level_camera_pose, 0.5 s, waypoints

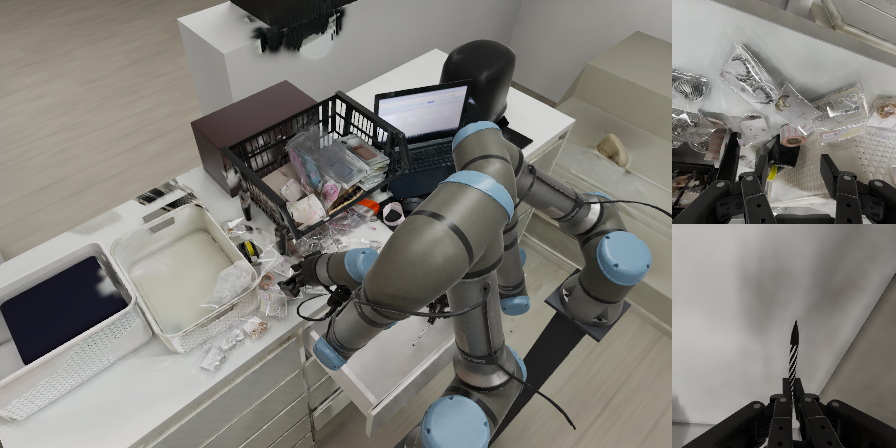R 290 1260 706, -31 88 -37, 77 1 -64, 6. L -128 1015 695, -62 70 36, -50 0 -86, 58. Camera 1538, 0 76 65, 100 0 0
R573815427469588463577501436006 L468754424438570536450500414058

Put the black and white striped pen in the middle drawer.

R573829427469588463577501436000 L468754424438570536450500413058
